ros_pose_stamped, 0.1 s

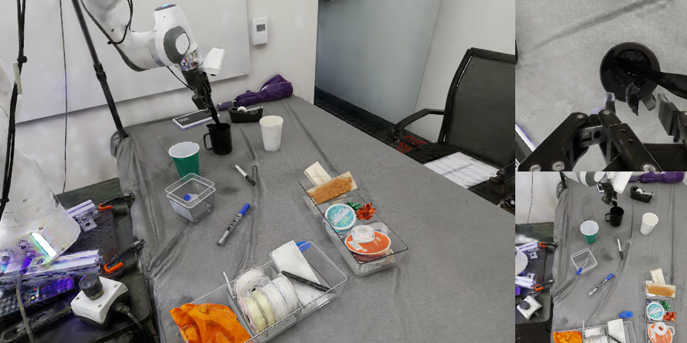R 537 271 186, 26 8 -96, -52 -83 -21, 42. Camera 254 -734 610, 34 75 -57, 89 -45 -6
pose: {position: {x: 0.5371, y: 0.2706, z: 0.1860}, orientation: {x: -0.950, y: 0.281, z: -0.115, w: 0.075}}
gripper: {position: 0.0415}

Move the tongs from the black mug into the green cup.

pose: {position: {x: 0.5503, y: 0.2772, z: 0.1710}, orientation: {x: -0.950, y: 0.282, z: -0.112, w: 0.078}}
gripper: {position: 0.0418}
